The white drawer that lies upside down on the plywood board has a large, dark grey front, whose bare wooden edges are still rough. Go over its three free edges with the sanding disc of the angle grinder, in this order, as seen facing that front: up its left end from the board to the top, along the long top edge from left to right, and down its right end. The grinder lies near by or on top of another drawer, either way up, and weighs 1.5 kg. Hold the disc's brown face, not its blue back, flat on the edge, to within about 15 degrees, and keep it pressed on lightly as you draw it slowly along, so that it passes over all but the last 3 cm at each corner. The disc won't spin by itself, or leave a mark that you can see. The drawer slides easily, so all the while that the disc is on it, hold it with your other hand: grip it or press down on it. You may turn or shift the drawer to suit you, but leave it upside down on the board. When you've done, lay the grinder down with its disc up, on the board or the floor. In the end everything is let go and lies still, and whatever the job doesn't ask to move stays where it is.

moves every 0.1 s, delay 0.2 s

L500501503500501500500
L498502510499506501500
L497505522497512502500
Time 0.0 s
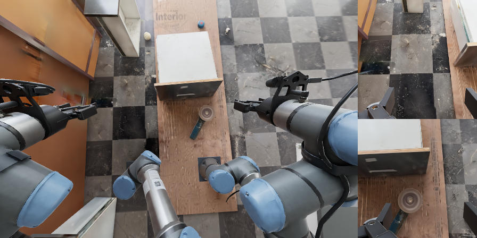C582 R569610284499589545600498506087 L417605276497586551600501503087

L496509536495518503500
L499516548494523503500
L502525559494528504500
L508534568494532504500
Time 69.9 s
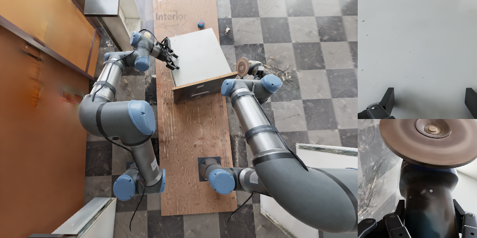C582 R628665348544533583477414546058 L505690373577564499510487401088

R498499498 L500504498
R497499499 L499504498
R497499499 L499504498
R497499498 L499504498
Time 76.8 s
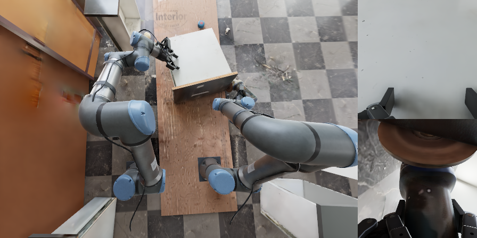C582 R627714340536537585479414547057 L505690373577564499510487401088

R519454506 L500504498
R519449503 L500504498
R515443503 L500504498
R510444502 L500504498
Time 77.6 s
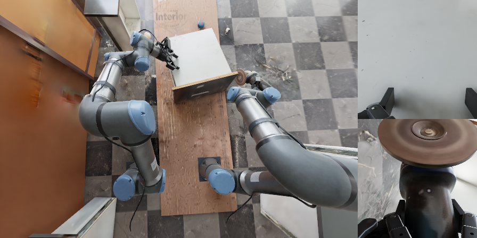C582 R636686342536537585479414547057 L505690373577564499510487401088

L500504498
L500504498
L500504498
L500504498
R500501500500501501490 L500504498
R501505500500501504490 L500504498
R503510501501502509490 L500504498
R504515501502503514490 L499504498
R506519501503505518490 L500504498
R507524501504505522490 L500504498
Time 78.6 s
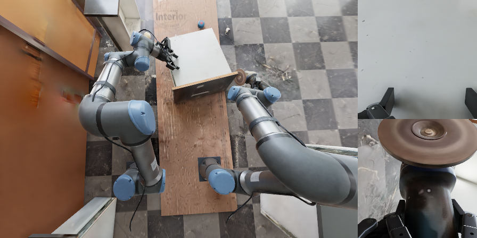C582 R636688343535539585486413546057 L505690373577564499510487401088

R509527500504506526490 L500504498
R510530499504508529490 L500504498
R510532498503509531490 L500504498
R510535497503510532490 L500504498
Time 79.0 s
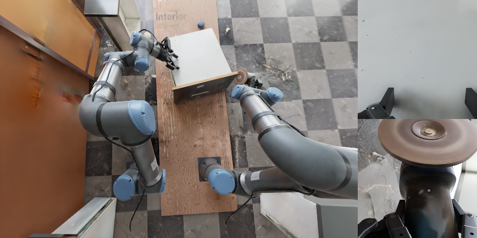C582 R639697343529545585515411542057 L505690373577564499510487401088

R510535495503511533490 L500504498
R509535493502512534490 L500504498
R509534492502512535490 L500504498
R508534491501513534490 L500504498
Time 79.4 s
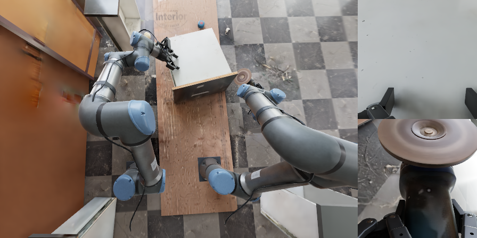C582 R642709342520552583555424534057 L505690373577564499510487401088

R507532490501513533490 L500504498
R506530489500513531490 L500504498
R506526489500512529490 L500504498
R505524489500511526490 L500504498
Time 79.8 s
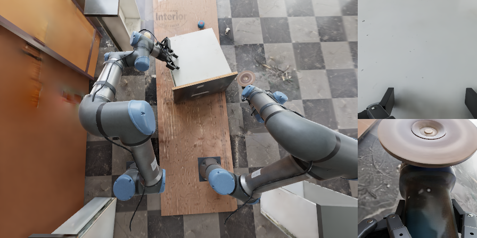C582 R645721339510557582586455522057 L505690373577564499510487401088

R504520490500509523490 L500504498
R503516492499507519490 L500504498
R502511494499505514490 L500504498
R501507496499504508490 L500504498
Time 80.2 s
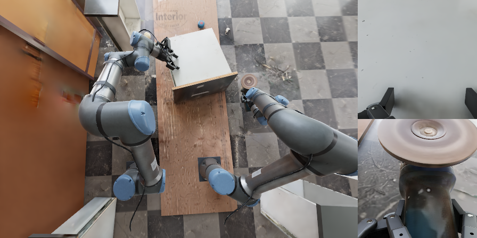C582 R647730335502559581598485509057 L505690373577564499510487401088

R500503497500502504490 L500504498
R499501500 L500504498
R498500500 L500504498
L500504498
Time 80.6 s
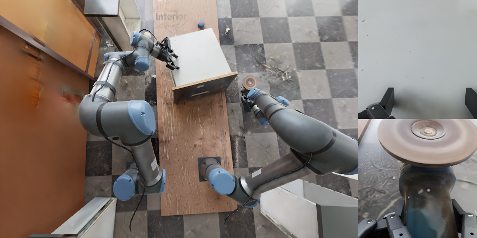C582 R648732334499560580600495505057 L505690373577564499510487401088

L500504498
L500504498
L500504498
L500504498
L500504498
R500501500 L500504498
R500502500 L500504498
R500503500 L500504498
R500504500 L500504498
R500504500 L500504498
R500504500 L500504498
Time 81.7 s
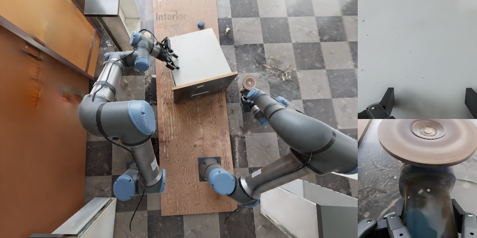C582 R648732334499560580600495505057 L505690373577564499510487401088

R500504500 L500504498
R500504500 L500504498
R500503500 L500504498
R500503500 L500504498
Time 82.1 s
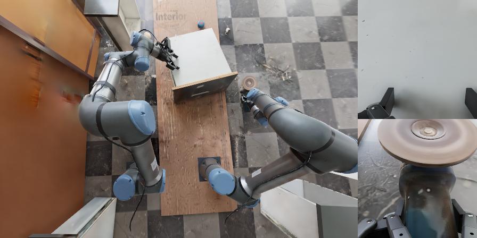C582 R648734334499560580600495505057 L505690373577564499510487401088

R500504500 L500504498
R500504500 L500504498
R500504500 L500504498
R500503500 L500504498
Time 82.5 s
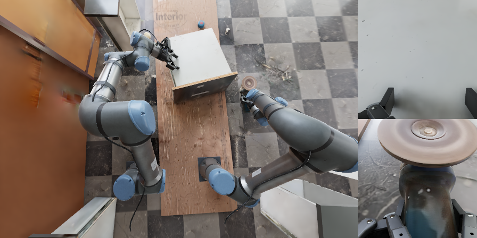C582 R648734334499560580600495505057 L505690373577564499510487401088

R500504500 L500504498
R500504500 L500504498
R500504500 L500504498
R501504500 L500504498
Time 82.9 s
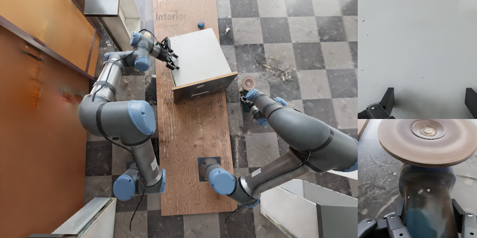C582 R648735334499560580600495505057 L505690373577564499510487401088

R500500500 L499504498
L500504498
L500504498
L500504498
R500500500500500500531 L500504498
R500500500500500500531 L500504498
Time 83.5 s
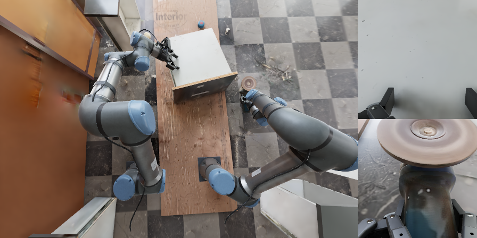C582 R648736334499560580600495505057 L505690373577564499510487401088

R500500500500500500531 L500504498
R500501500500500500524 L500504498
R500501500500500500512 L500504498
L500504498
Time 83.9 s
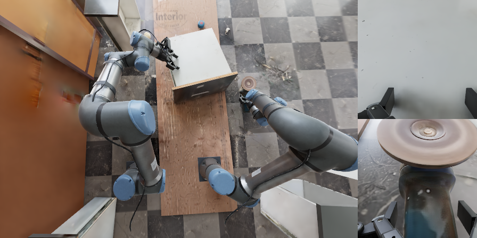C582 R648735334499559580600495505082 L505690373577564499510487401088

L500504498
L500504498
L500504498
L500504498
L500504498
L500504498
R500479494 L500487498
R500459489 L500470498
R501442485 L500455500
R501442485 L500451501
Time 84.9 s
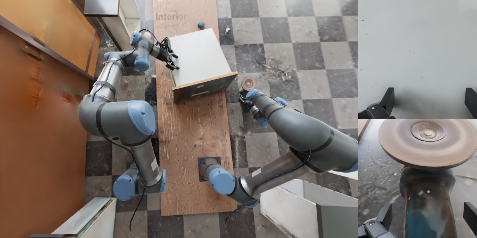C582 R647732333499560580600496505088 L505688373577564499510486402087

R501442485 L500452500
R501443485 L500452500
R501464490 L500469500
R501484495 L500486500
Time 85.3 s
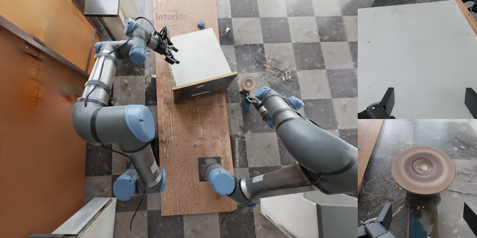C582 R647711328499560580600496505088 L505671373577564499510486402087

L500498499
L500498500
L500498500
L500497500
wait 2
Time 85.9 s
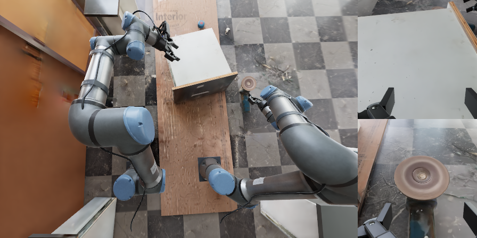C582 R648705326499559580600495505088 L505666373577564499510486402087

hold
hold
hold
hold
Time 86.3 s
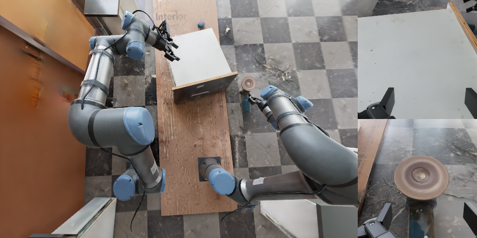C582 R648705326499559580600495505088 L505666373577564499510486402087

hold
hold
hold
hold
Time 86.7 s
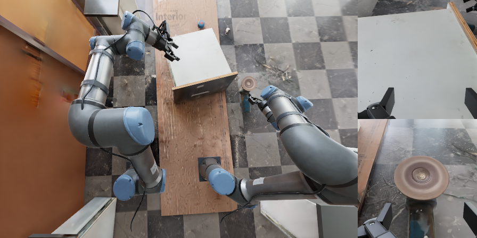C582 R648705326499559580600495505088 L505666373577564499510486402087

hold
hold
hold
hold
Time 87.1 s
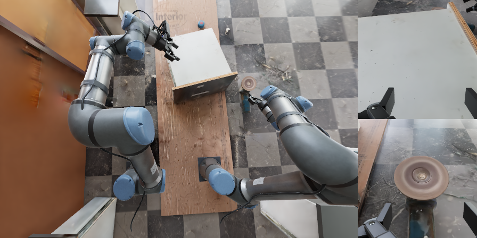C582 R648705326499559580600495505088 L505666373577564499510486402087

done
